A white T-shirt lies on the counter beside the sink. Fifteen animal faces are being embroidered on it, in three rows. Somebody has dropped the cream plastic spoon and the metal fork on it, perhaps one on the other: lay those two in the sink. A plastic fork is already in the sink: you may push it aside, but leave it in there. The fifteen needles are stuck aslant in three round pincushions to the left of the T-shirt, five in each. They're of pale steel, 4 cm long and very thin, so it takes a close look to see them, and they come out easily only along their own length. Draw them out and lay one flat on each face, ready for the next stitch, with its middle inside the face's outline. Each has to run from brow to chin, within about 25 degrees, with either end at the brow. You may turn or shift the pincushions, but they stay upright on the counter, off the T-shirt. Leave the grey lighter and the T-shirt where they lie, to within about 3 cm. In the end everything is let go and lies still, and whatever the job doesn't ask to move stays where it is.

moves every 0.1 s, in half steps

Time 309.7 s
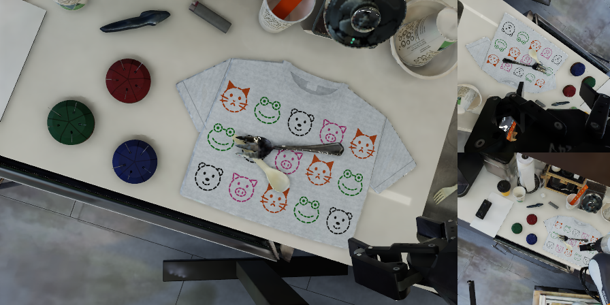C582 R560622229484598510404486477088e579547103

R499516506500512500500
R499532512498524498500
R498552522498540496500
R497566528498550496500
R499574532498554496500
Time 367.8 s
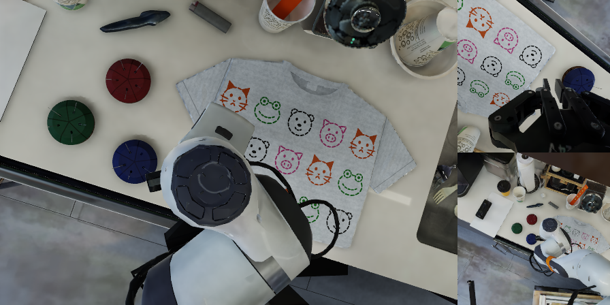C582 R508683246502600502404502473017e561544171

R390522540509482509500
R400522537509484509500
R415522534507488509500
R435522528505492507500
R444522525505494507500
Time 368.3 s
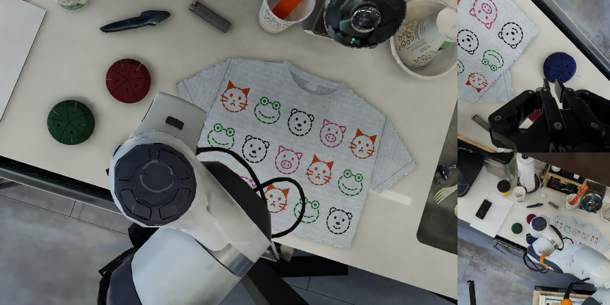C582 R495684250499600506407502463017e559547177

R450520522504494504500
R452520520504494504500
R456520518504496504500
R458520516504496504500
R462520517504498504500
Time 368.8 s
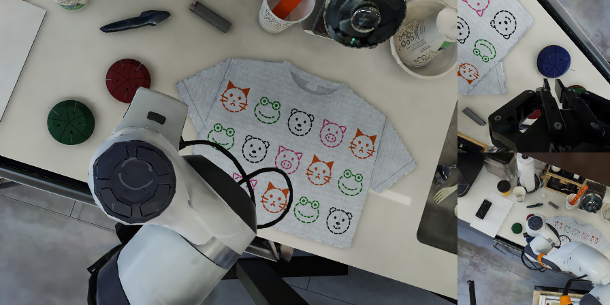C582 R490684252498600508409502459017e557549179

R462520517504498504500
R463520515504498504500
R467520513
R473520512
R477520510
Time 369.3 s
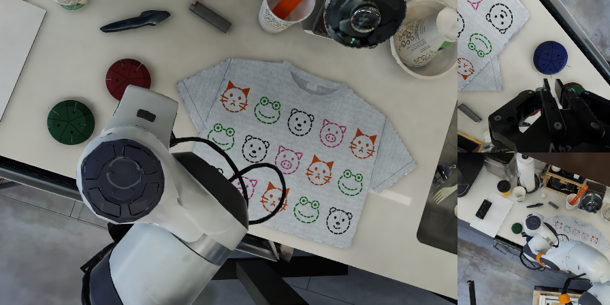C582 R488684253498600509409502458017e556550180

R479520510
R481520508
R481520508
R481518506
R488514505
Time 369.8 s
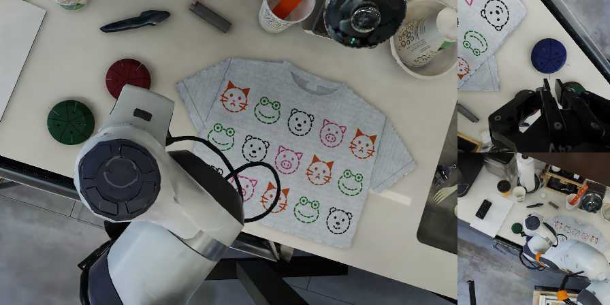C582 R486686253497599509409501458017e556551182

R494506503
hold
R502496502
R502496500
R502496498
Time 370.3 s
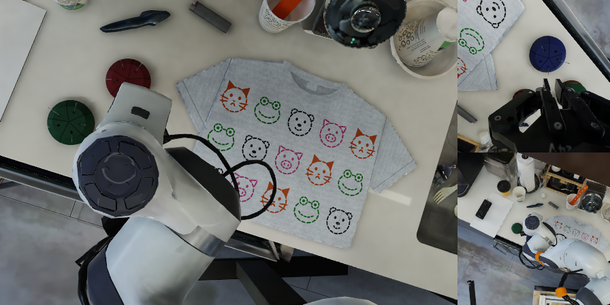C582 R485687254496599510409500459017e555552183

R502496498
R502496498
R502496496
R502498496
R502496498
R502496498
R502516498
R500530498
R500540498
R496548500
R496548502
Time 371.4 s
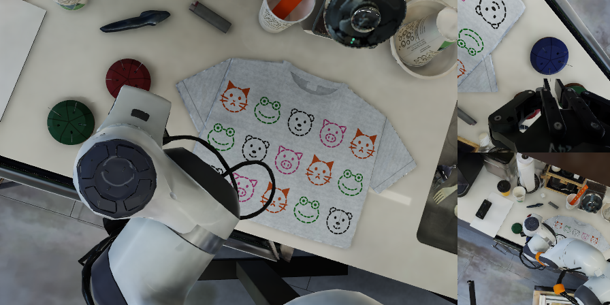C582 R486690254497599510409501458017e554553184

R496544502
R494538503
R493534505
R491530507
R491530507
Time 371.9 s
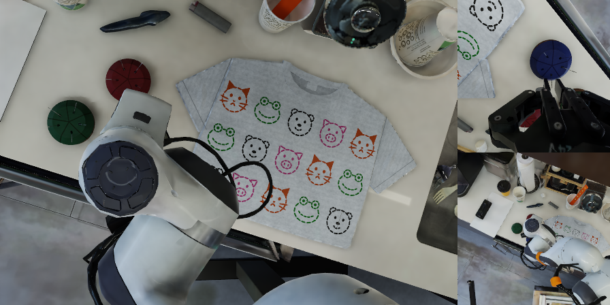C582 R486695254497599510409501458017e553555187

R491528507
R491522507
R493518507
R493514507
R493512507
R493512507
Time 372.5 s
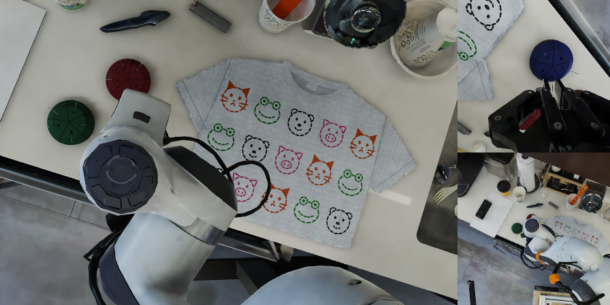C582 R486697254497599510409501458017e552556188

R493512505
R496510504
R498506502
hold
hold
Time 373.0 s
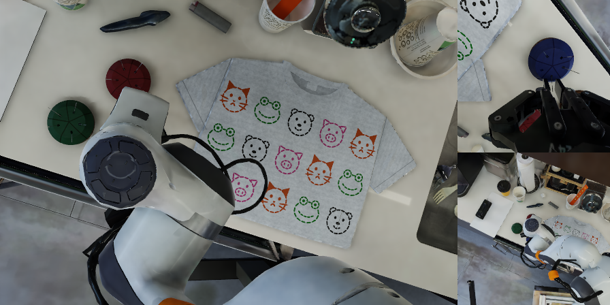C582 R485698255496599510409500459017e552558190

R500496500
hold
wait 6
R502498498500500500483
R502498498500500500483
R502498498500500500486
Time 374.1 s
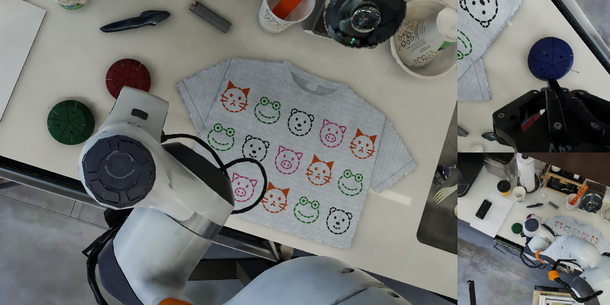C582 R485698255496599510409500458003e552558189

hold
R500488504
R499478510
R496466518
R496460520
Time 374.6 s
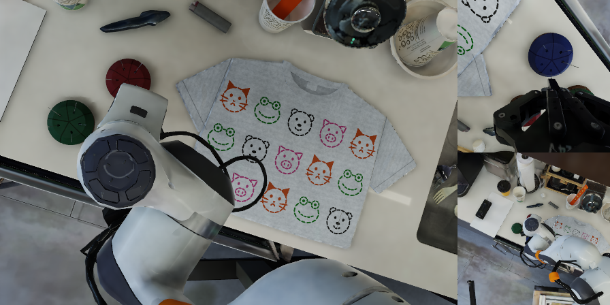C582 R484696257495599511409500459002e552557188

R517448508494504497498
R539440495490508497498
R566452480484514495498
R585468466482516494498
R597484452480518494498
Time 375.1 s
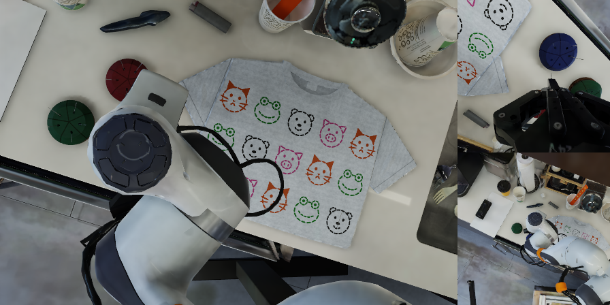C582 R492688257498600507405501468002e556552184

R601496447480520496498
R601500445480520496498
R599502445480520496498
R597502447480520496498
R597502447480520498498
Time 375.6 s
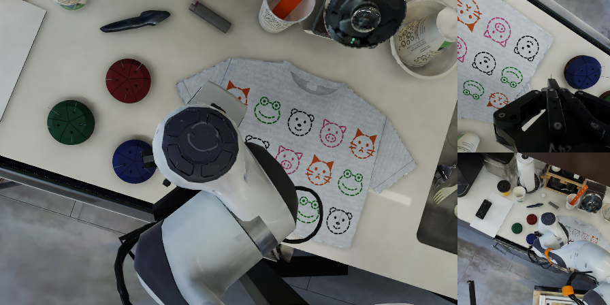C582 R509689251501600497401501484002e561548179

R597504449480520498498
R597506449480520500498
R597506450480520500498
R595508450480518502498
R593508450480518502498
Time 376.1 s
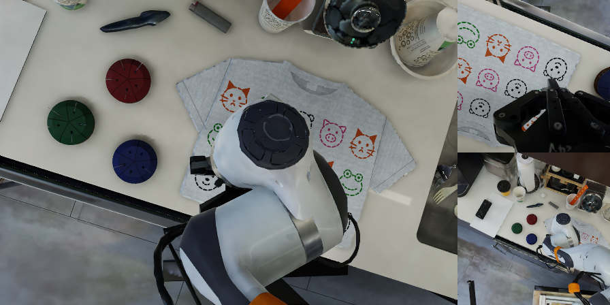C582 R527692244501599486400501499002e565546176

R593508450482520502498
R591506452482520504498
R589506452482520504498
R589506452481520506498
R587506452481520506498
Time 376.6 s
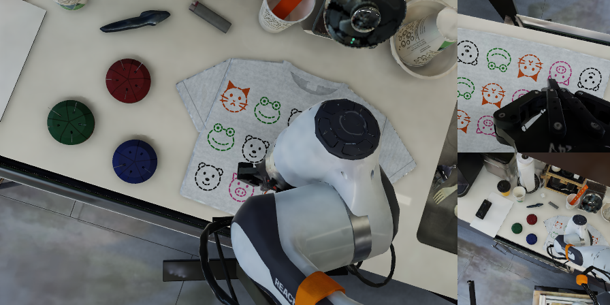C582 R545694237498597477401502515002e569545174

R587508452481520508498
R585508453481520508498
R580508455483520509498
R555504465487514509498
R539512471489508509498
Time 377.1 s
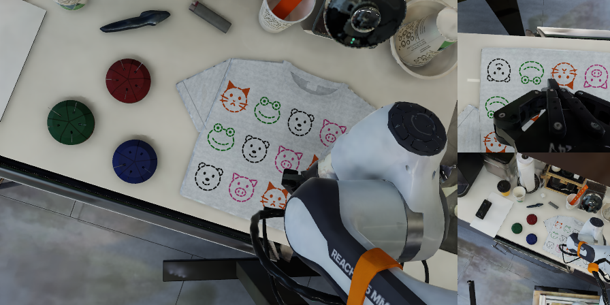C582 R561697231493595469404502528002e573545174

R524520476491506507498
R520528478491504507498
R516532479491504507498
R515532485493502509498
R513530489495502508498
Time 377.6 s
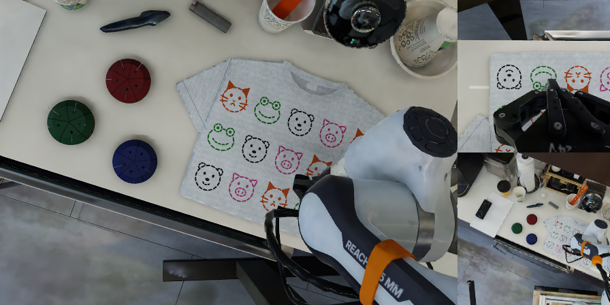C582 R566700228492594466405503532002e575546176

R510526495497500508498
R508524497499500508498
R506522499499500508498
R504522500499500508498
R502524500499500508498
